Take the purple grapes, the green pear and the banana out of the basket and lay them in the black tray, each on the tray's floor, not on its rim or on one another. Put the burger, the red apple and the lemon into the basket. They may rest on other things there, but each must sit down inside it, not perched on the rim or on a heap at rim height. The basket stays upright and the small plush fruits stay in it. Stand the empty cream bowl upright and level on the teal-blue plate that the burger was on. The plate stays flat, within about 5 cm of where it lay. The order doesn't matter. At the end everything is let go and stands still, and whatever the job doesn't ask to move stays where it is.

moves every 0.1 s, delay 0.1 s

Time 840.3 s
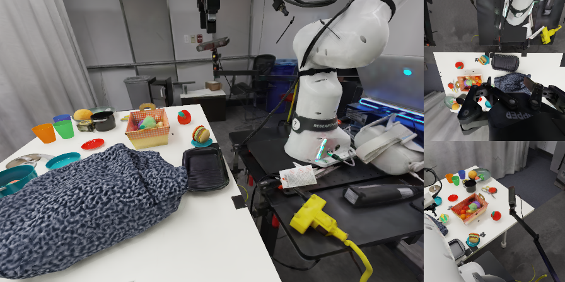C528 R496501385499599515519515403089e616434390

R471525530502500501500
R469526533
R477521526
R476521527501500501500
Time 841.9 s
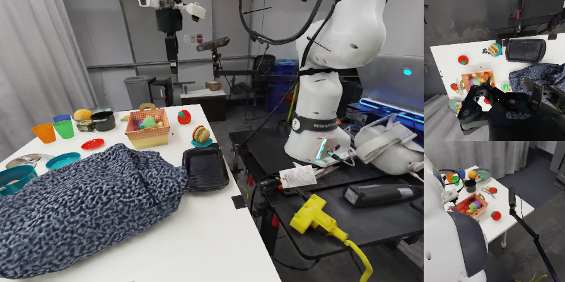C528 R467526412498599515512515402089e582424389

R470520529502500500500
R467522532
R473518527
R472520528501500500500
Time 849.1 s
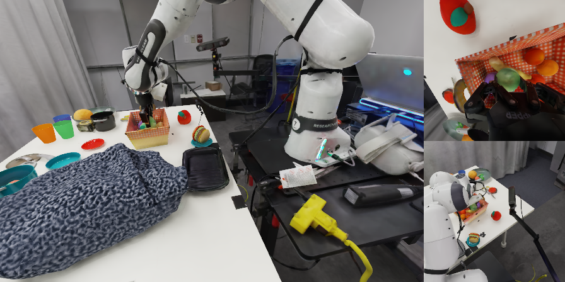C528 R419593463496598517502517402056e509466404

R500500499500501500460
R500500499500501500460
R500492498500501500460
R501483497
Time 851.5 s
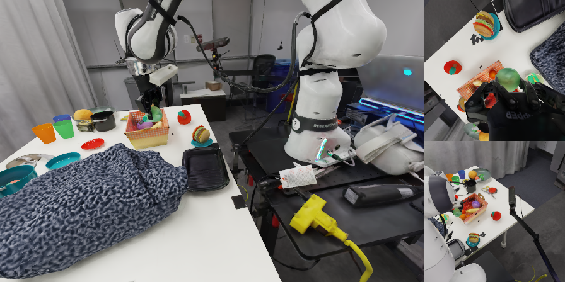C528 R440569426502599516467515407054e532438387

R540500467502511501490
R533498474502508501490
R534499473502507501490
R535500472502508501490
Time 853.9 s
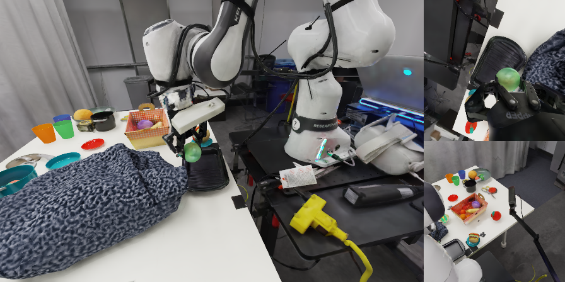C528 R482582372510598515421517442054e550429378

R531520477500510502490
R527518482500508501490
R521521489500505500490
R515521495
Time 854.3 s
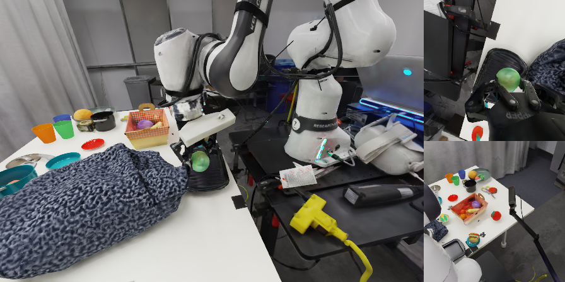C528 R488587366509598514416516449054e549429376

R512522498
R512521499
R511518498
R510514498
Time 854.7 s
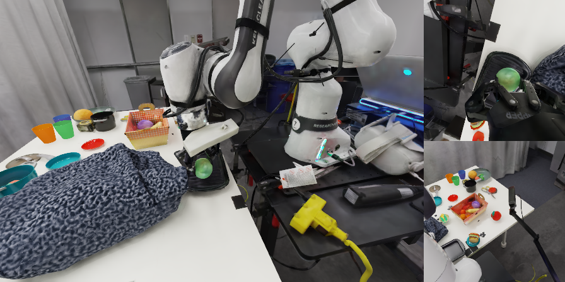C528 R490593365510599514415516450054e545432373

R510511498
R509510498
R509509497
R509509497
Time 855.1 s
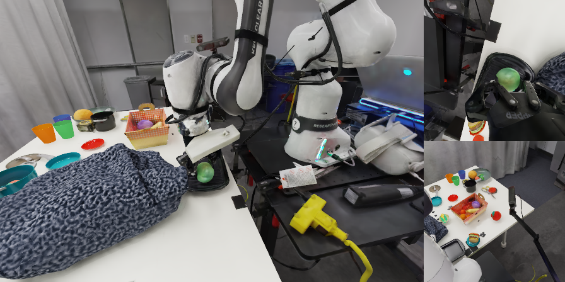C528 R491596365510599514415516450054e541433372

R508507498
R507504498
R507502498
R507500498
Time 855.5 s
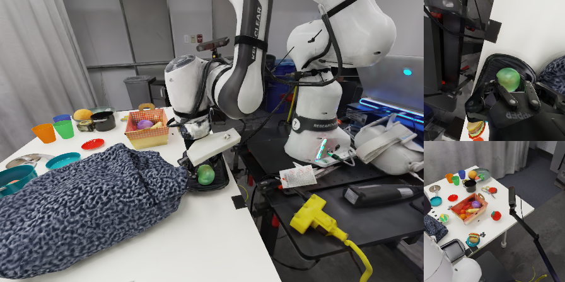C528 R491598365510599514415515450054e540434371

R507500498
R507500498
R507500499
R506500500
R504500501
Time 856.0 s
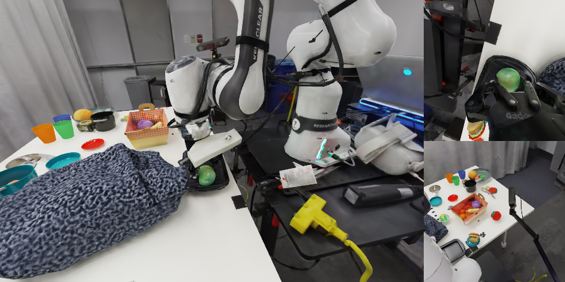C528 R492599364510599514415516450054e540434370

R503499502
R502499502
R502499502
R501499502
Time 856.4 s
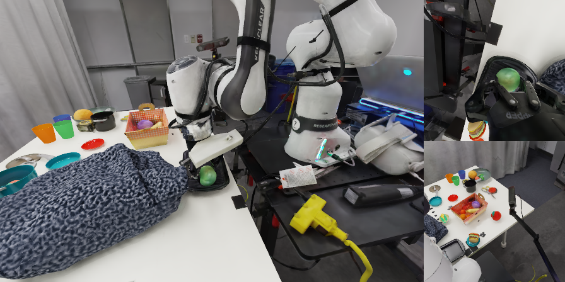C528 R493599364510598514415516450054e540434370

R501498501
hold
hold
hold
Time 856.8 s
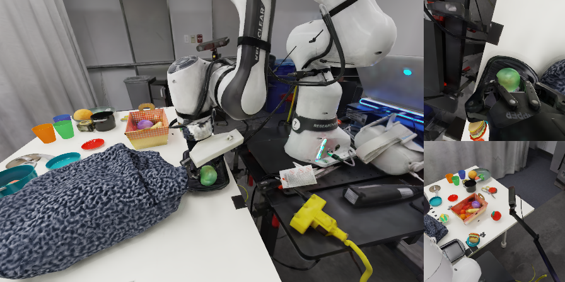C528 R493599365510598514415516450054e540434370

hold
hold
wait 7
R500500500500500500522
R500500500500499500522
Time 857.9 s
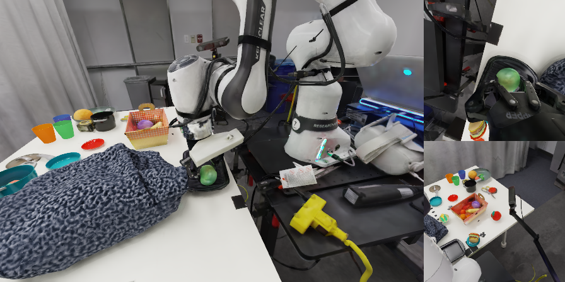C528 R493598365510599514415515450054e540434371

R500500500500500500522
R500500500500500500515
R500500500500500500505
hold
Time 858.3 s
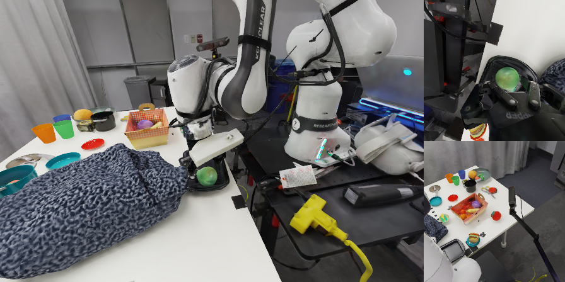C528 R493598365510599514415515450076e541434371

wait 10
R499490499
R498480498
R493464501
R488450505
R480453516500502500500
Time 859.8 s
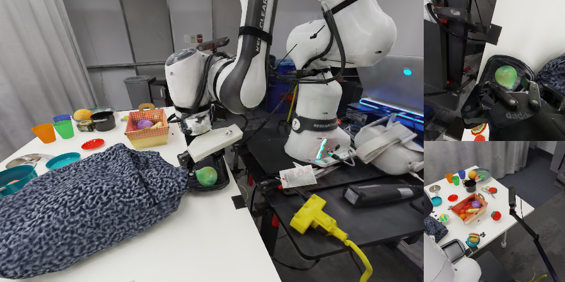C528 R492593364510599514414516451075e545432373

R474461527499504501500
R471471536499507501500
R478484531499505500500
R477492532499505500500
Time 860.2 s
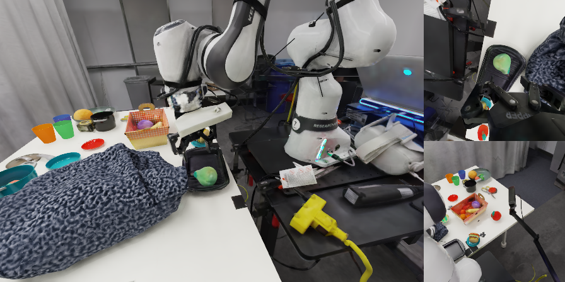C528 R485581370508599513411513455075e553428379

R475496533499506500500
R471497538499506500500
R474499533499505499500
R473501535499505499500
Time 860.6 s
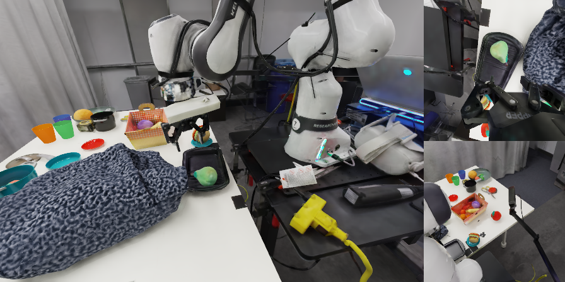C528 R479578379507599511408511462075e553428381

R471503537500505499500
R468503541500506499500
R472504535500505499500
R471504536500505499500
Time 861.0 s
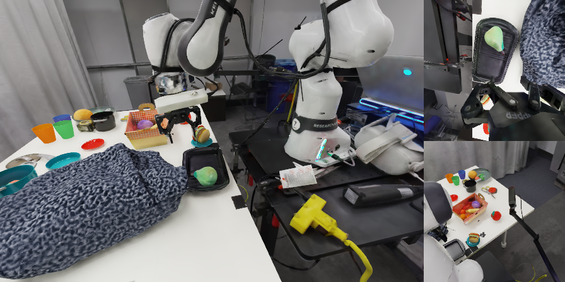C528 R472577389506599509406509468075e550429382

R470505537500505499500
R468504541499506499500
R473505535500505499500
R472505537500505499500
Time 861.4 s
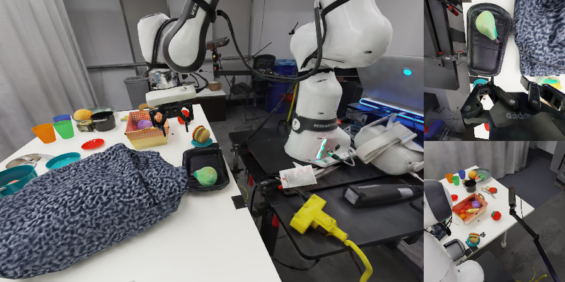C528 R465576398505600507404507474075e546430383

R471505538500505499500
R468505541499506499500
R472506536499504499500
R471506537499504499500
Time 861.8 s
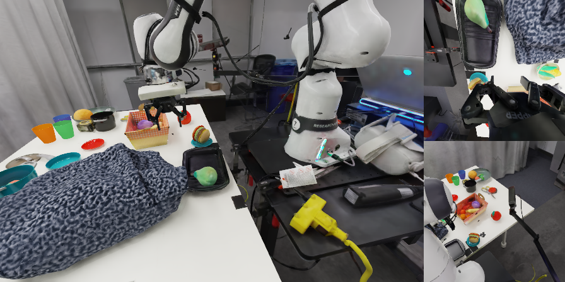C528 R457574408504600506402505481075e542432384

R470506538499505499500
R468506542499506499500
R473507536500505499500
R472508537500505499500
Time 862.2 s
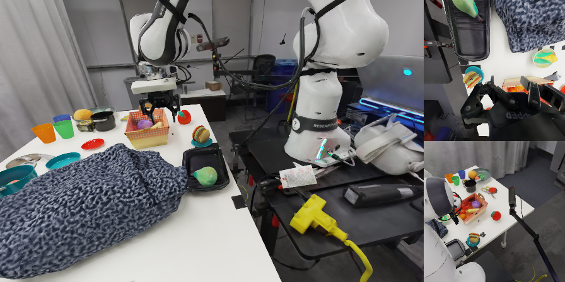C528 R450573417503600504401504488075e537435386

R471508538499505499500
R468507542499505499500
R472508536499504499500
R472509538499504499500
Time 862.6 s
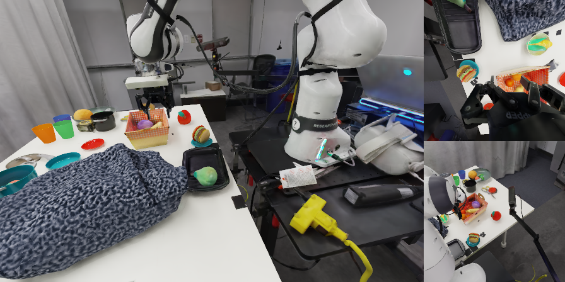C528 R443572427502600504400502495075e532438388

R470510538499504499500
R467510542499505499500
R472511535499503498500
R472513537499504499500
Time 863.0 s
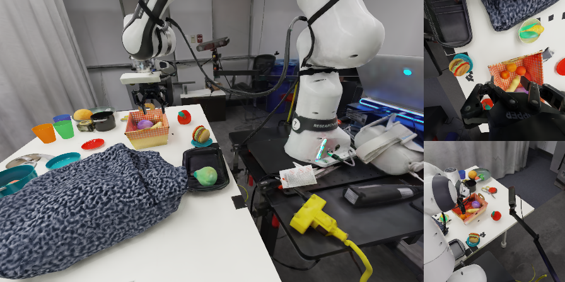C528 R436571437501600503400501501075e526442391

R470516538499504499500
R469517539498505499500
R472517535498504499500
R476523530498503499500
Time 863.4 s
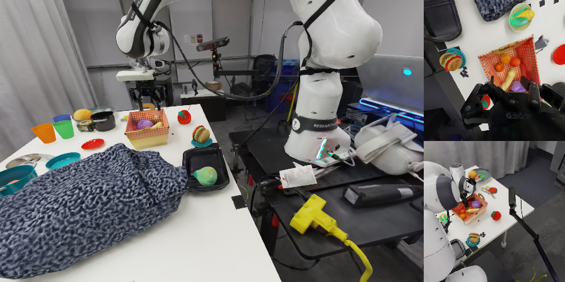C528 R429570446500600502400500507075e521448394

R480528523498502499500
R483530518498502499500
R485529515
R488527513499501499500
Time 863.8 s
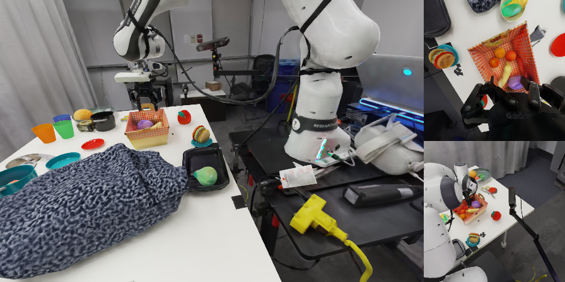C528 R424574453500600501401500511075e516453397

R489524511
R491522510498501499500
R492521509
R492521510498502499500
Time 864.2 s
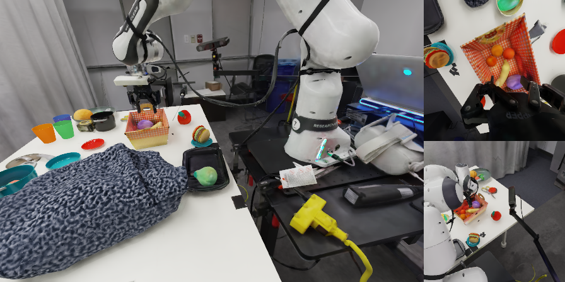C528 R422577455500600502401500512075e513457399

R493521509
R494519507
R496518505
R497516503
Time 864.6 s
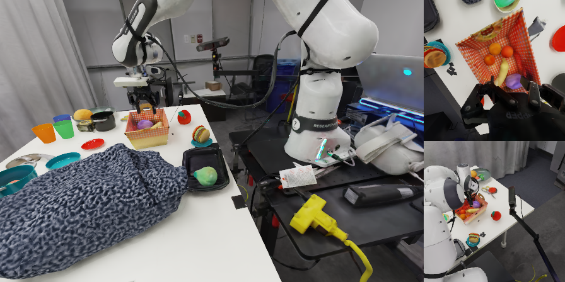C528 R420578457500600501401499513075e512459400

R498515503
R499515502
R499515502
R499514503
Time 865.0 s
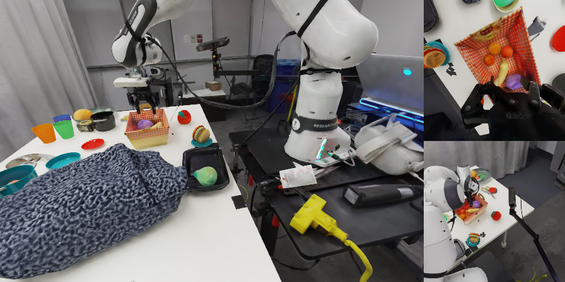C528 R420579457500600501401500513075e511460400

R499510503
R498505502
hold
R499498499
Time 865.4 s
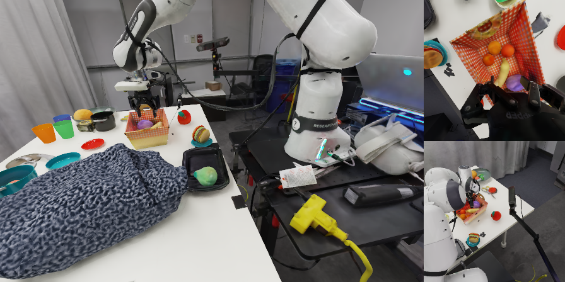C528 R420583458501600500401501514075e510463402

R500497498
R502498499
R502499499
R502499499
R502499499
R502499499
R502499499
R502499499
R502499499
R502499499
R502499499
R502499499
R502499499
R502499499
R502499499
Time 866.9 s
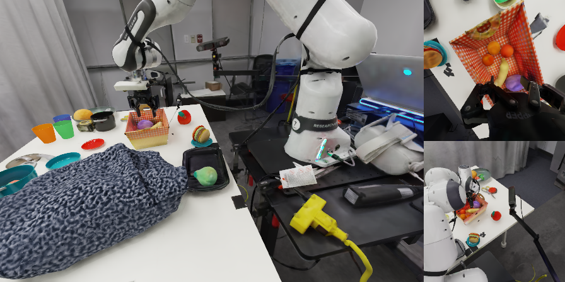C528 R419582458501600500401501514075e510463402

hold
hold
hold
hold
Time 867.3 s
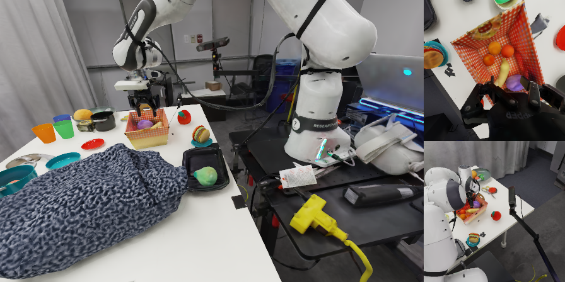C528 R420582458501600500401501514075e510462402

hold
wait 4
R498510502500498501483
R497519502500495501483
R496530502500496501486
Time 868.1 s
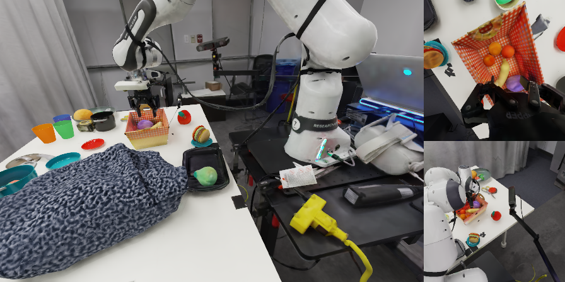C528 R420582457501600499401501512068e510463402

R494538503501497501500
R493532504
R493532505
R492528506
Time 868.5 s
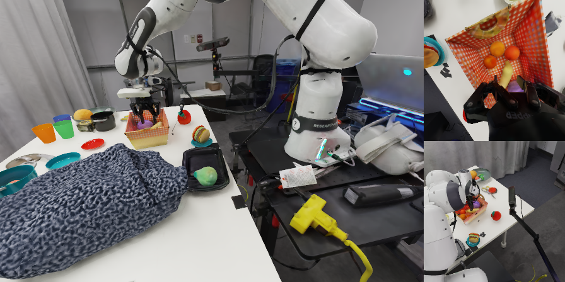C528 R421590456502600500400502509058e508465402

R491526506
R490521506
R490519506
R489518507
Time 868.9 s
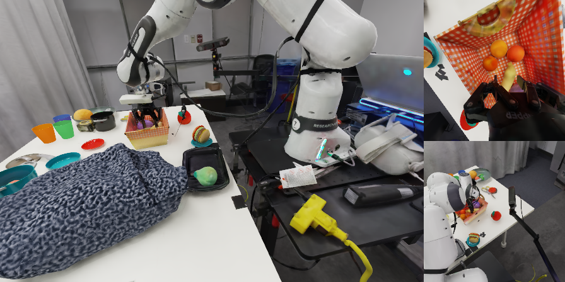C528 R422596456502600500400502509058e507468402

R489517507
R489517507
R489518506
R489518506
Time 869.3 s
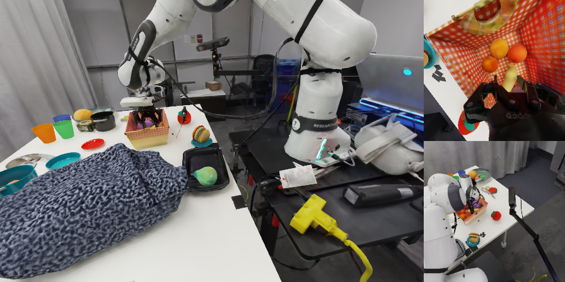C528 R422599456502600500400502509058e506470402

R488517506
R489514506
R489511507
R489509507
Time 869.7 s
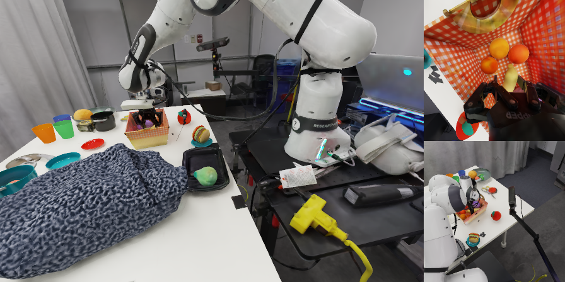C528 R422601456502600500400502509058e505472403

R489507506
R489507506
R490507505
R492507505
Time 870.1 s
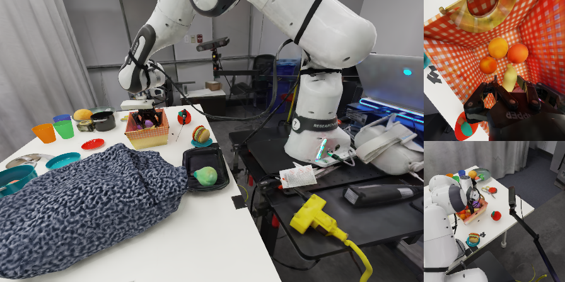C528 R421602456502600500400502509058e505472403

R494506504
R496504502
R498501501
hold
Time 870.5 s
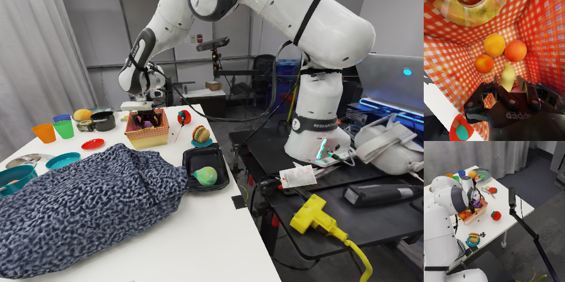C528 R419604458500600500400500509058e504475405

R500498499
R501498499
R502499499
R502499499
R502499499
R502499499
R502499499
R502499499
R502499499
R502499499
R502499499
R502499499
R502499499
R502499499
R502499499499500500460
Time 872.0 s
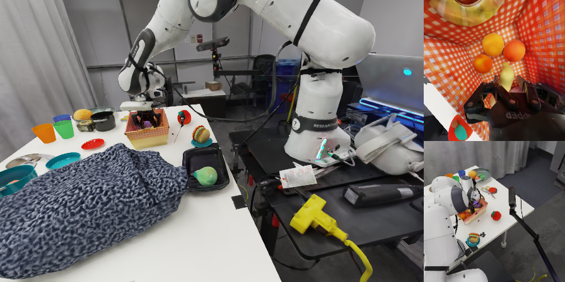C528 R418604458500600500400500509058e504475405

R502499499499500500460
R502499499499500500460
R502498499500500500460
R501498499500500500464
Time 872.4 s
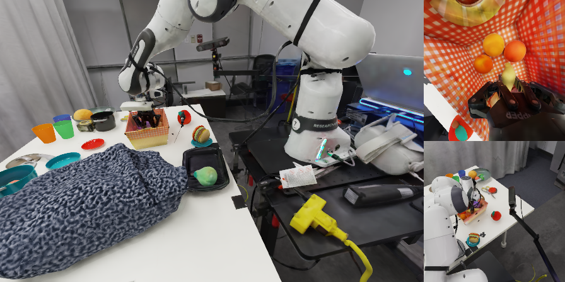C528 R419604458500600500400500509032e504475405

R501498499500500500473
R500499499500500500473
R500500499500500500473
hold
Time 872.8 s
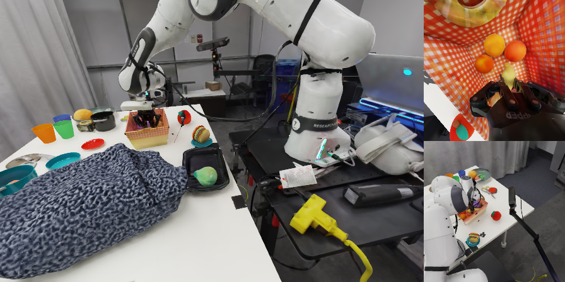C528 R419603458500600500400500509028e505474404

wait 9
R500492498
R500483495
R502468489
R505457485
R509442479
R513432476
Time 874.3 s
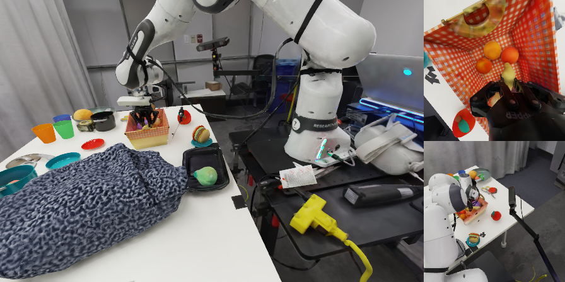C528 R417596455498600499400498508027e507469402

R521430471
R529433468501501497490
R534451470501493496490
R537467474501485495490
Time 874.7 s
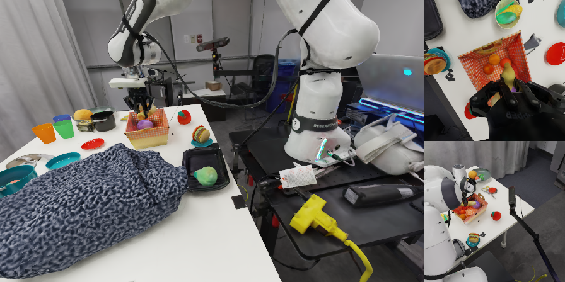C528 R419576445497600498400497506027e514456397

R538483478501479495490
R537492481501476496490
R537497480500474496490
R536498479500473497490
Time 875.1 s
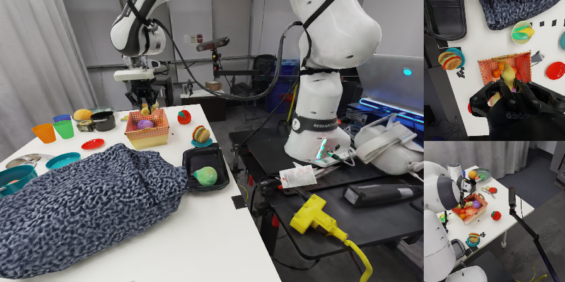C528 R428570437501600496401501486027e522447394

R535498479500473498490
R534498479501473499490
R533498480501473500490
R533498481501473500490
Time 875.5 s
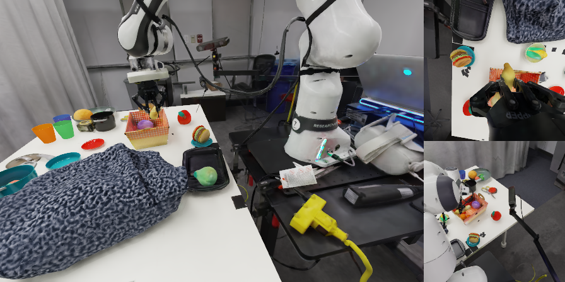C528 R439571429506600494408503460027e527442393

R532498481501473500490
R531498482501472500490
R531497482501472501490
R530497482501473501490
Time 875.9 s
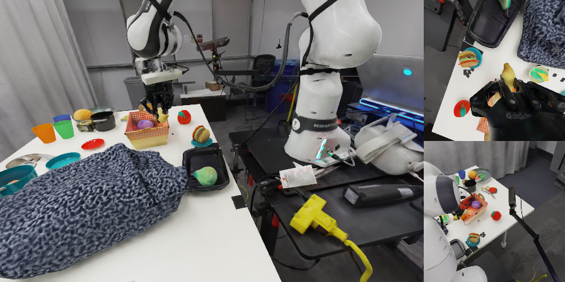C528 R449572421509599493423503436027e533437391

R530497482501473501490
R529497482501473501490
R529497482501473501490
R528497482501473501490
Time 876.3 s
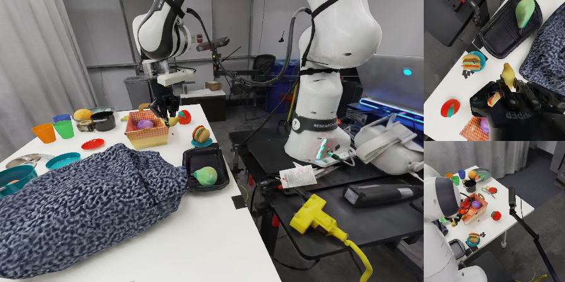C528 R459573413512599493443501418027e540433390

R527497482501473501490
R526497482501473502490
R526497482501473502490
R526497483501473502490
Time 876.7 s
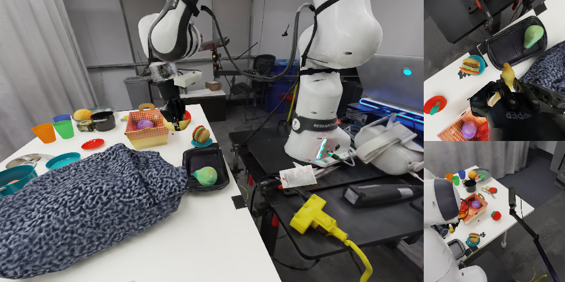C528 R469574405515599495468500405027e546431388

R525497483501473502490
R525496482501473502490
R524496482500472502490
R523497482500472502490
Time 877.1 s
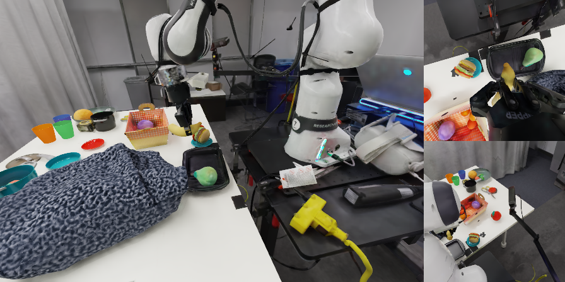C528 R479575397518598497495498400027e552428387

R521499484500473502490
R519501485500473502490
R516506487500474502490
R514510489500474503490
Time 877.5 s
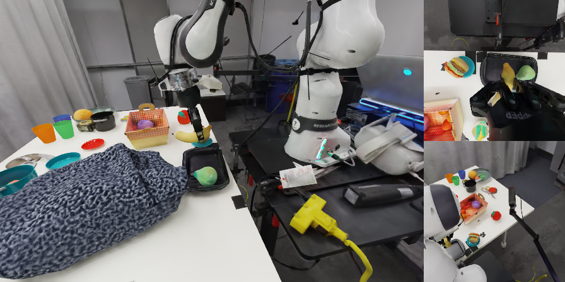C528 R489577390520598499523495403027e556427385

R511521492500482503490
R509530495501489503490
R506536497502495503490
R500531500502497502490
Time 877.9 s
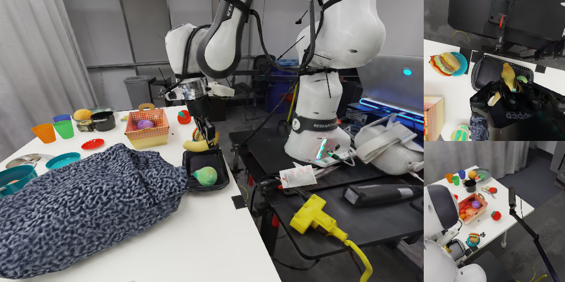C528 R496583386519598501539494408027e556427384

R495530501502498502490
R491527503
R489525503
R489523503
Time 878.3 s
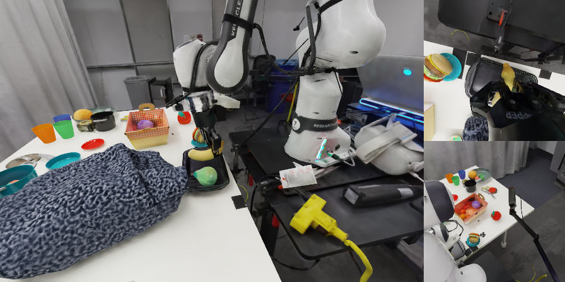C528 R499591386519598502541494409027e549429384

R488520503
R487517503
R486514503
R486513503
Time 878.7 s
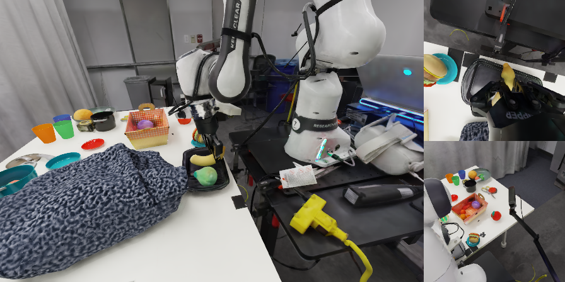C528 R501597386519598502541494409027e543432384

R485513503
R485513503
R484510503
R484508503
